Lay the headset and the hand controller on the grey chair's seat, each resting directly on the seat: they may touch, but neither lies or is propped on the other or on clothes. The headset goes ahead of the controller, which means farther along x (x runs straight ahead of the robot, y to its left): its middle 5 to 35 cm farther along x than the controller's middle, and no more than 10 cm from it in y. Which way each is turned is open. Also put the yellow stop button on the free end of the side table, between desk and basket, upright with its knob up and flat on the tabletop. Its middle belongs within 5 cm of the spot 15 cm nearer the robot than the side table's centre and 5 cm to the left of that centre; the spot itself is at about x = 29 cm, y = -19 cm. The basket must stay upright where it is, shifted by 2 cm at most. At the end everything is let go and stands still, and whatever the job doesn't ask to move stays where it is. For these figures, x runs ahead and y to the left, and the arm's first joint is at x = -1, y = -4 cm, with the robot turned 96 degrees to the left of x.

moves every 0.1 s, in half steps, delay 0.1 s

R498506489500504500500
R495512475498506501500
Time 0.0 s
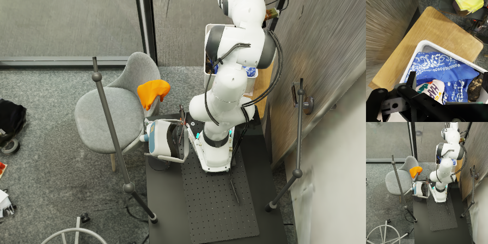C565 R580812503514596475408504462088e546706409

R487532442497516500500
R481546413496524501500
R473562376497532503500
R466572353498538501500
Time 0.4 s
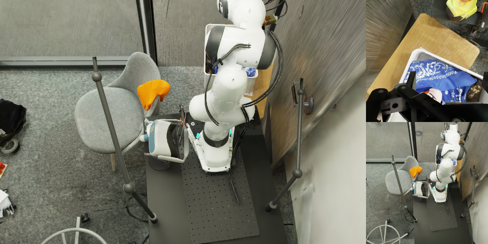C565 R579817495512595470405502468088e546705407

R461576341501542502500
R459578338501544502500
R460570352504540502500
R463564368504536502500
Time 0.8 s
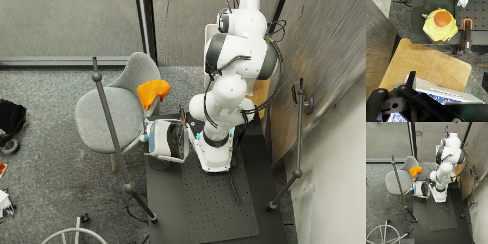C565 R574831470505593462401500489088e546705397

R470550394506530500500
R477540415507526499500
R482526442507520499500
R490518461507514499500
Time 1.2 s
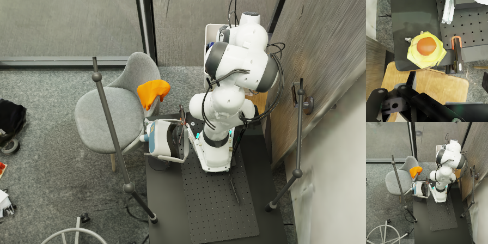C565 R570839455499592461400499502088e545705389

R496508480509510498500
R499502493509506498500
R502498499507506496500
R503498500506504498500
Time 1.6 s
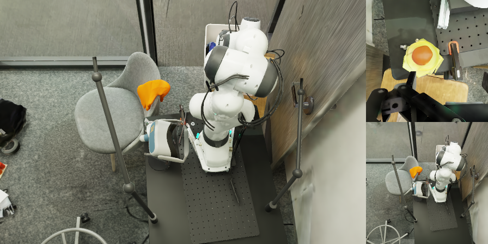C565 R569840453497592461400499505088e545706386

R504498502506504498500
R503498500506504498500
R503498500506502498500
hold
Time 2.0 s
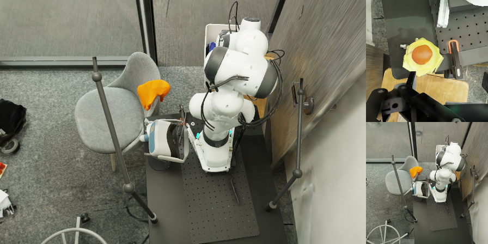C565 R569840453497593463400500506088e545706385

hold
R504500499
hold
hold
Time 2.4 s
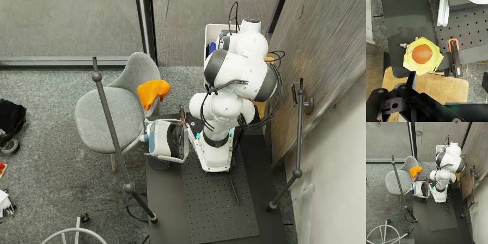C565 R569839453498593465400500506088e545706383

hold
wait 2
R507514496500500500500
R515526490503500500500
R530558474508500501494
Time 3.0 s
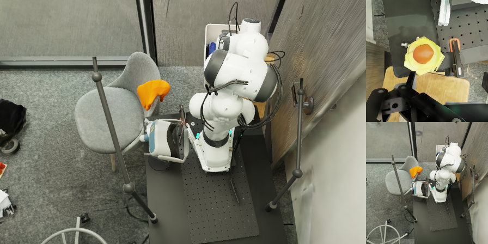C565 R570840453498594465400500506088e545706383

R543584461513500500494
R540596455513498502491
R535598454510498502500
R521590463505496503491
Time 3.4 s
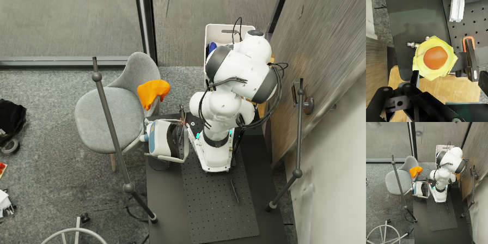C565 R575850448499596472400501508079e546706385

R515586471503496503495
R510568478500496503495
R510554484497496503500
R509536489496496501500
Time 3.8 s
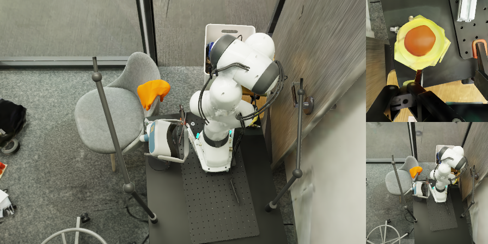C565 R576862444498597476400500508071e548705394

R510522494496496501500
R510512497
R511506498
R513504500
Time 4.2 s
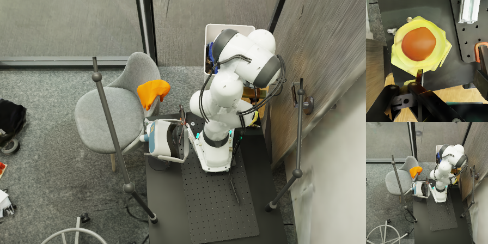C565 R576864443498597475400500508071e550705398

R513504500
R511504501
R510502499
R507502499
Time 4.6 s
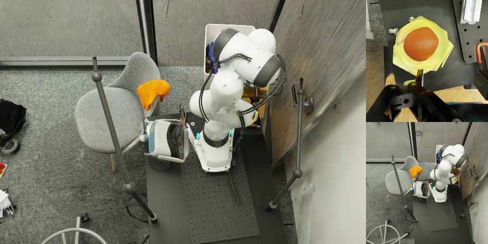C565 R577865443498597474400500507071e550705399

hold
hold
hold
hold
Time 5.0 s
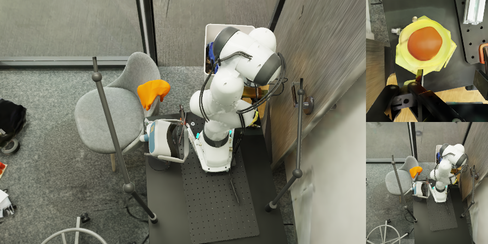C565 R578865443498596474400500507071e550705400

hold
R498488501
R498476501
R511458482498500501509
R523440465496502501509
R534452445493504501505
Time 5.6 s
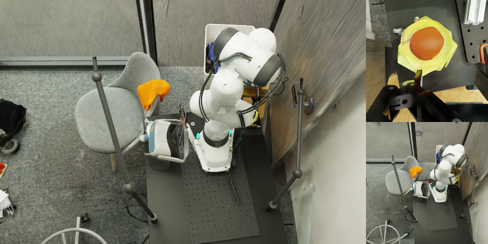C565 R579864442499596473400500506077e550705398

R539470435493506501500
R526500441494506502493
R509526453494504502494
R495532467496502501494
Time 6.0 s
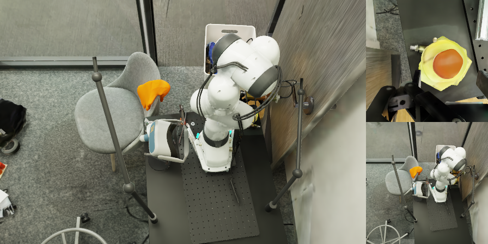C565 R586861434498595470400500509073e549705392

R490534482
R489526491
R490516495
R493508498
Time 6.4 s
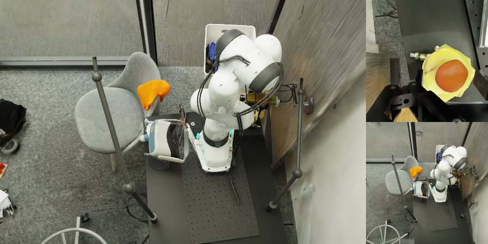C565 R586864432497595469400500508071e550705396

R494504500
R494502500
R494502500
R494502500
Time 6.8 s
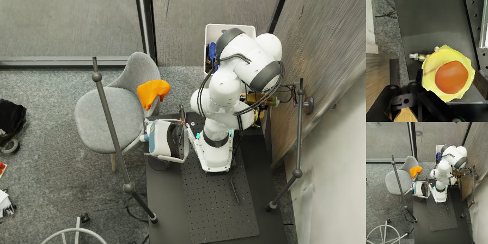C565 R586865432497595469400500508071e551705397

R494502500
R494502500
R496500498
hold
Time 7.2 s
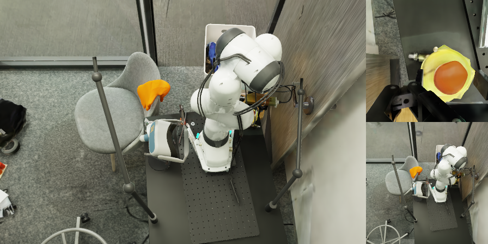C565 R585865431497595469400500510071e551705397

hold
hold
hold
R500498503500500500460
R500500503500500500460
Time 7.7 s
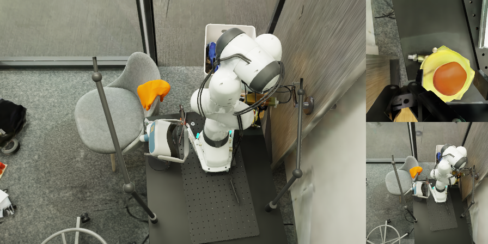C565 R585865431497595469400500510067e551705397

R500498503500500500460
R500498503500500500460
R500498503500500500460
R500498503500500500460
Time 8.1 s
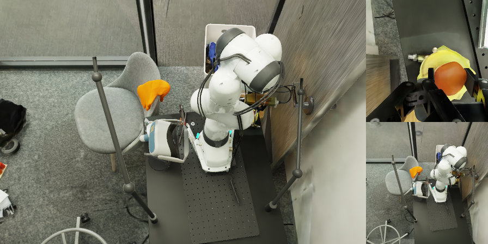C565 R585865431497595469400500510044e551705397

R500498503500500500460
R500498503500500500460
R501484504
R500470506
R494450536
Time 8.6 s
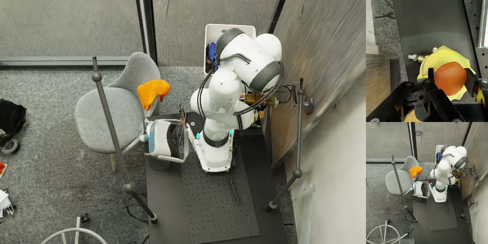C565 R585865432498595469400501509044e550705396

R488432563
R479440602
R473456628
R468476638
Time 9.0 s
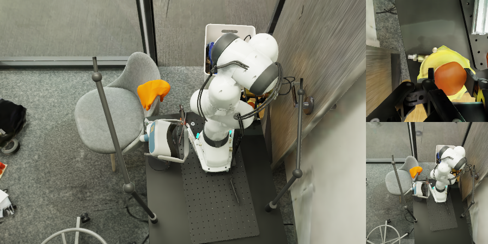C565 R583858441499596471400501509044e548705394

R468490641493500504490
R474518633490500503490
R479540626490502503490
R489582588489502502490
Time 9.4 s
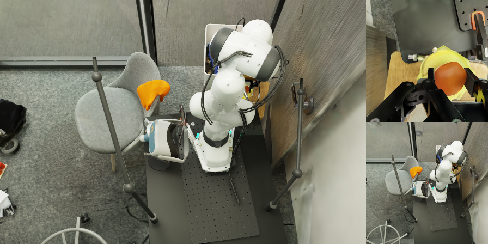C565 R577856464498596473400501509044e549706407

R498616557489502502490
R503640529491502502490
R508650512493502501490
R509636508
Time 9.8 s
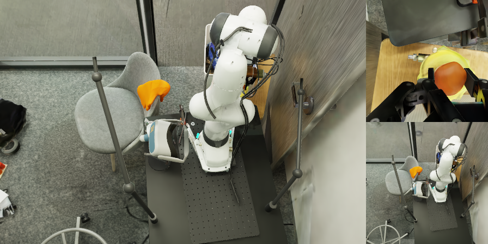C565 R576872470498596471401501510044e551712428

R509620508
R511590509
R512568511
R511546509
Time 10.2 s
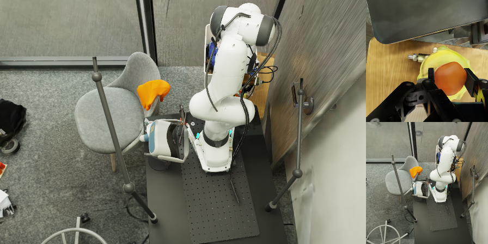C565 R576886470499595469401502510044e552720444

R509534508
R508522506
R508514503
R508510503
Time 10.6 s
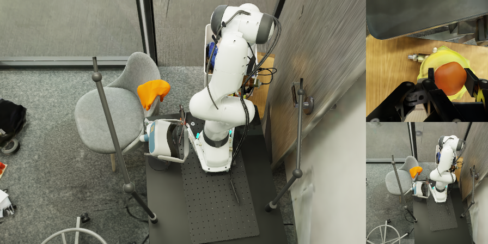C565 R576890471499595469401502510044e553723448

R507506502
R505506503
R505506503
R504506502
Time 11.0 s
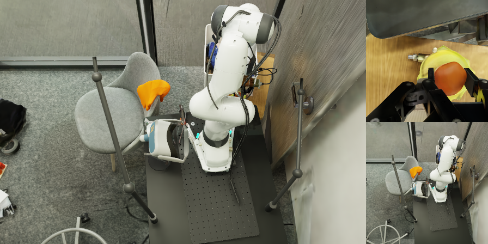C565 R576890471498595469401502510044e553723448

R504506502
R503504500
hold
hold
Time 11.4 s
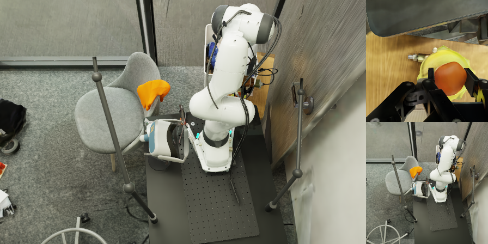C565 R577890471497595469400500510044e554724448

hold
R500500500500500500520
R500500500500500500520
R500500500500500500520
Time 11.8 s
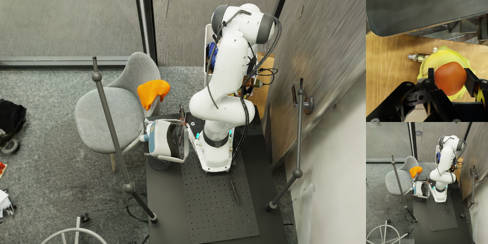C565 R577890471497595469400501510051e554724449

R499500498498500501513
hold
R497498497
R497498497
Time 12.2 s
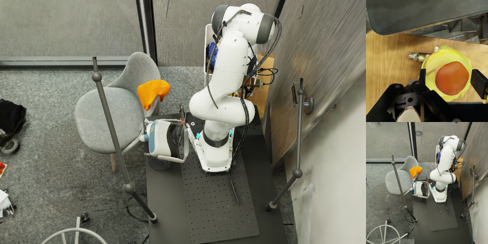C565 R577891471497595469400500510064e554724449

R497498497
R497498497
R497498497
R499498498
R499498498
R499498498
R499498498
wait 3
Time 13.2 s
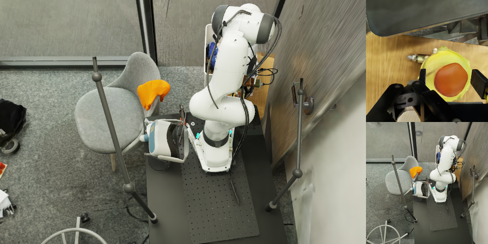C565 R577891471497595468400500509064e554723448

R501484502503498500500
R500470500
R500428500504498499500
R500386497507496499500
R498338494510492499505
R491304489511490498505
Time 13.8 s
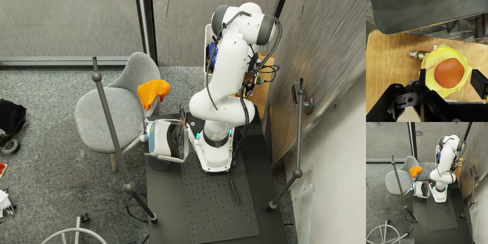C565 R577884473497595469400499509064e553719442

R453298479516480500508
R416306472517474501500
R367344464515464503508
R335380457514458504500
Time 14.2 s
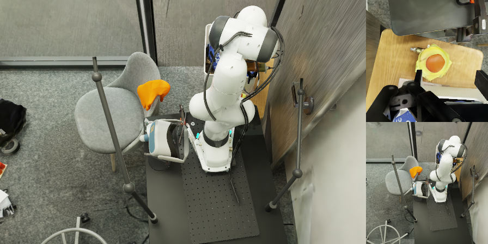C565 R570854474497596474400496497074e548707412

R318412456514452504507
R315428456514452504500
R316436454514450507511
R319436455514450507507
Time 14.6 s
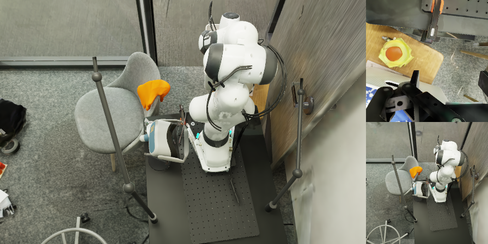C565 R542841470500598478405493470082e546705389

R326436441512442508506
R332434430512434508500
R345438411512426508500
R358440398514420507500
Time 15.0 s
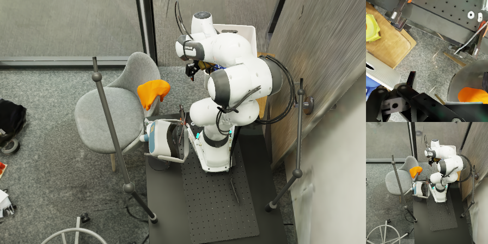C565 R515831462503598482420492440088e551709375

R378446386512416505500
R394450380514414504500
R410456377514414504500
R419460375513414502500
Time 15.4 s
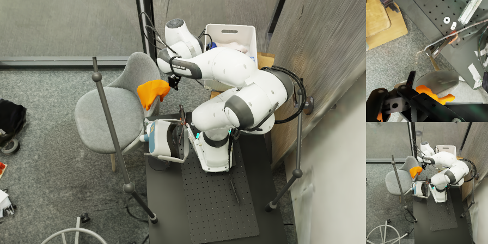C565 R498824447508599487449493414088e560714367

R430466375513414502500
R436470379514414501500
R447478385517416498500
R455482391519416497500
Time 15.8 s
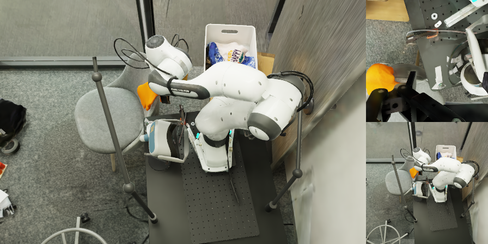C565 R485817425512599498498499400088e575720365

R465486398523416496500
R471488404525418495500
R481494411527418495500
R490498414532420494500
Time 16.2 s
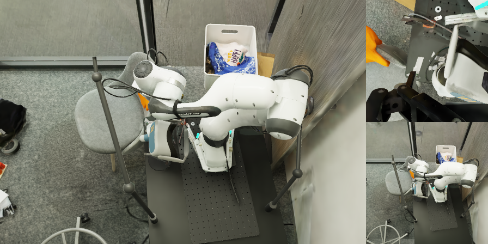C565 R480816409513598515540508409088e584724370

R499502422537420494500
R505506430541422496500
R510512441548424498500
R512514450552426500500
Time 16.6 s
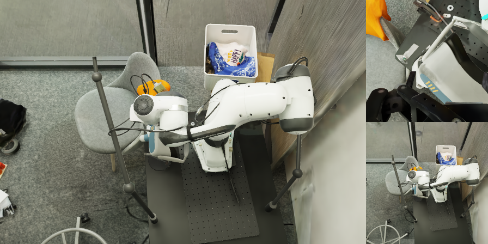C565 R480817394508593535573519434088e591727377

R512516458556428504500
R508516464557430509500
R505514472554438511500
R499514477550444515500
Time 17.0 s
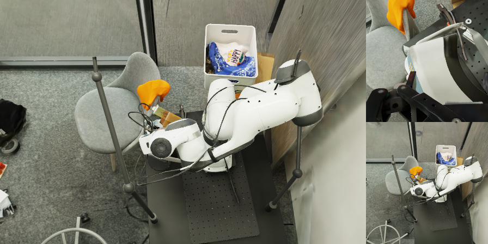C565 R484820386495583556590528466088e597729382

R493512485543456516500
R490510488536464517500
R485508492524474516500
R482508492516480513500
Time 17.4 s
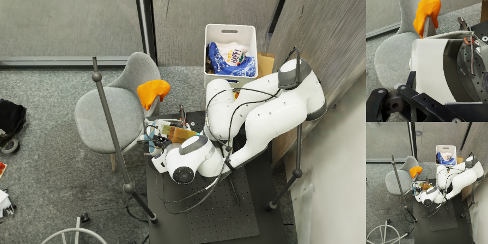C565 R487822383478567571594535495088e600732387

R480506496508486512500
R479506497503490510500
R480506498501494510500
R480504498501494510500
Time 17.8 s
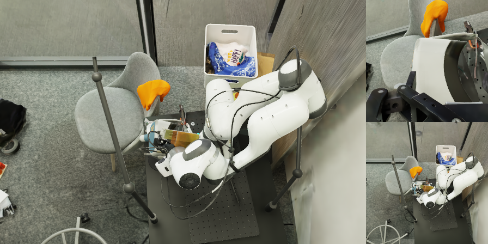C565 R487822382475565572594535500088e601732387

R480504498501494510500
R480504498501494510500
R486504499499496508500
R492504499500498506500
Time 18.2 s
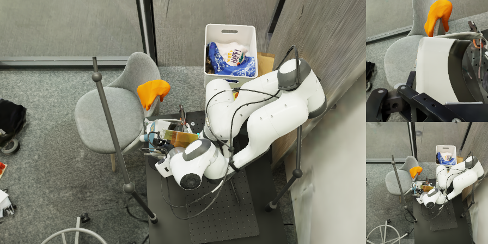C565 R485823382472564572593538502088e600732388

R496502501
hold
hold
hold
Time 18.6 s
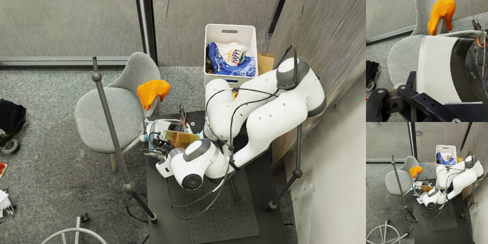C565 R484823382470563572592540503088e599731388

hold
hold
hold
hold
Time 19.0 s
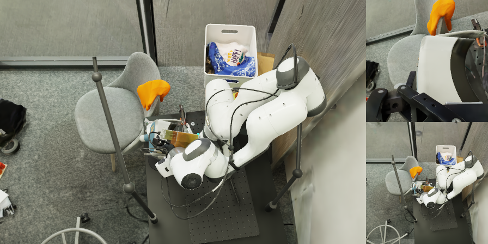C565 R484823382471564571592540502088e599731388

R497506508
R492514515
R485526526
R482536531
R480540533
R479540528
